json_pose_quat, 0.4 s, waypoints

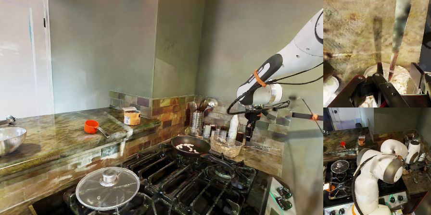R 355 -469 130, 0 -17 -98, -2 98 -17, 47. Camera 215 494 425, 61 -77 -19, -77 -63 8
{"arm": {"position": [0.355, -0.469, 0.130], "rotation": [0.000, 0.009, -0.996, 0.087], "gripper": 0.047}}

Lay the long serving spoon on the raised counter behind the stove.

{"arm": {"position": [0.354, -0.475, 0.081], "rotation": [0.003, 0.010, -0.996, 0.086], "gripper": 0.045}}
